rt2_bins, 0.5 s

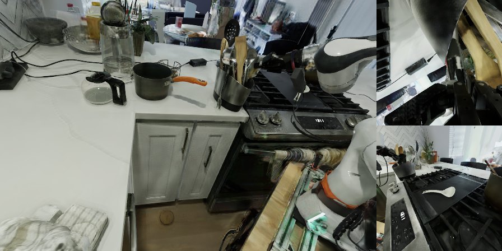R 472 -170 221, 87 4 -48, 27 79 55, 4. Camera 230 625 475, 43 -64 -63, -75 -65 16

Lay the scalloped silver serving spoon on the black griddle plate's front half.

0 125 130 164 117 133 128 254
